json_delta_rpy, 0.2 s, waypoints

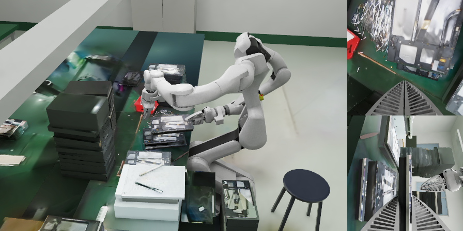R 285 -30 117, 88 46 -9, 8 4 100, 21. L 525 53 176, 22 -23 -95, -41 86 -31, 0. Camera 131 1625 1294, 12 -82 -56, -99 -14 0

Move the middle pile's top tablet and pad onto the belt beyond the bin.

{"right": {"position": {"x": 18.8, "y": -21.8, "z": -0.3}, "rotation": {"roll": 0.0, "pitch": 0.1, "yaw": -3.5}, "grip": 0.00}, "left": {"position": {"x": -4.0, "y": 18.4, "z": -1.9}, "rotation": {"roll": 0.5, "pitch": 0.0, "yaw": 0.4}, "grip": 0.12}}
